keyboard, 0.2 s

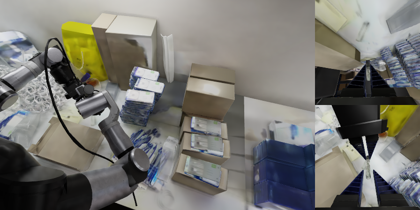R -338 736 495, -44 75 50, 76 2 65, 31. L -377 760 536, 41 86 -31, 72 -9 69, 13. Camera 918, 0 82 57, 100 0 0

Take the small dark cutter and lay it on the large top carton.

R> x3 L> x13
